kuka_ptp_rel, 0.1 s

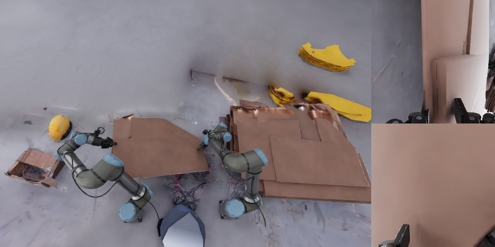R joints -75 -123 -98 -81 141 -37, 491 -167 66, -50 68 -54, 31 -45 -84, 78. L joints -41 -118 -83 -115 60 46, 512 554 173, 0 -80 -60, 29 -57 77, 32. Camera -59 23 1620, 47 -4 -88, -3 -100 3

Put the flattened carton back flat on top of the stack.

R: PTP_REL {A1 -0.13, A2 0.32, A3 -0.10, A4 0.15, A5 0.24, A6 0.48}
R: GRIP(72.0)
L: PTP_REL {A1 0.08, A2 -0.17, A3 0.04, A4 -0.26, A5 -0.42, A6 0.62}
L: GRIP(0.0)
